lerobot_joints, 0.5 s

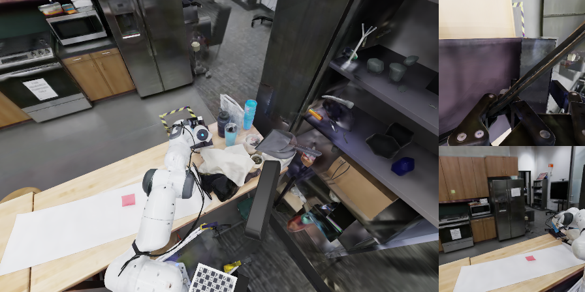R joints -49 70 9 -58 54 166 15, 653 -628 55, 68 -28 -68, 62 -27 73, 49. Camera -149 -203 1116, 45 -35 -82, -62 -78 0
{"j1.pos": -48.7, "j2.pos": 69.6, "j3.pos": 9.3, "j4.pos": -58.3, "j5.pos": 53.5, "j6.pos": 166.2, "j7.pos": 14.8, "grip.pos": 60}

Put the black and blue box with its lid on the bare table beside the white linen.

{"j1.pos": -49.0, "j2.pos": 74.4, "j3.pos": 11.9, "j4.pos": -51.7, "j5.pos": 54.3, "j6.pos": 168.1, "j7.pos": 12.3, "grip.pos": 59}
